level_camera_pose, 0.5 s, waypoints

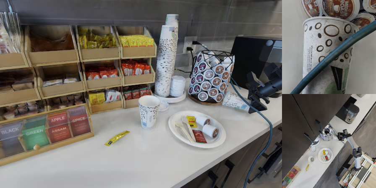R 582 385 600, -43 83 36, 43 -16 89, 74. Camera 405, 1 47 88, 100 -2 0
R645596400457583536543484589074

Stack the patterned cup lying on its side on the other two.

R639594404455580539543481588074
